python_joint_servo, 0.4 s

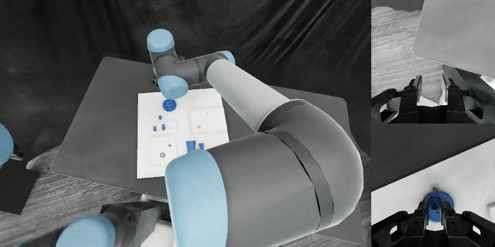R joints -153 -55 88 -123 -90 35, 539 170 71, 0 0 -100, -14 -99 0, 14. L joints -149 -121 125 -95 -90 16, 164 506 268, 0 0 -100, 26 -96 0, 29. Camera 143 26 758, 37 7 -93, 18 -98 0
right.servo_j([-2.678, -0.966, 1.544, -2.150, -1.577, 0.603])
right.gripper.move(0.014)
left.servo_j([-2.605, -2.111, 2.190, -1.650, -1.567, 0.274])
left.gripper.move(0.029)

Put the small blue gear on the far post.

right.servo_j([-2.680, -0.963, 1.545, -2.150, -1.577, 0.602])
right.gripper.move(0.000)
